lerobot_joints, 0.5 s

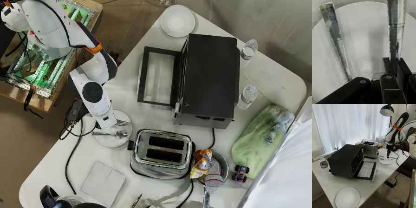R joints -25 8 -8 -146 1 155 -39, 375 -246 82, -2 0 -100, -12 99 0, 9. Camera 719 -508 1449, -12 28 -95, 92 38 0
{"j1.pos": -24.6, "j2.pos": 7.9, "j3.pos": -8.3, "j4.pos": -146.4, "j5.pos": 0.7, "j6.pos": 155.4, "j7.pos": -39.0, "grip.pos": 10}

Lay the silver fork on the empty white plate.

{"j1.pos": -17.3, "j2.pos": -9.6, "j3.pos": -3.6, "j4.pos": -156.4, "j5.pos": -2.3, "j6.pos": 148.4, "j7.pos": -32.8, "grip.pos": 0}
